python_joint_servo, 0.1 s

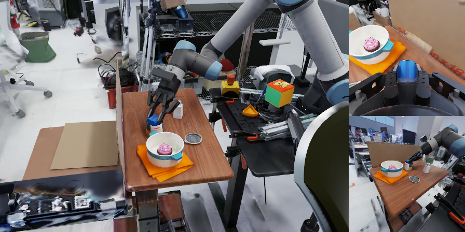R joints -199 -52 106 -164 -49 -62, 710 68 75, 46 54 -71, 77 -64 0, 34. Camera 758 949 675, -11 -82 -56, -99 12 2
arm.servo_j([-3.477, -0.903, 1.848, -2.857, -0.847, -1.079])
arm.gripper.move(0.034)

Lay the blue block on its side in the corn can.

arm.servo_j([-3.475, -0.903, 1.848, -2.858, -0.848, -1.077])
arm.gripper.move(0.047)
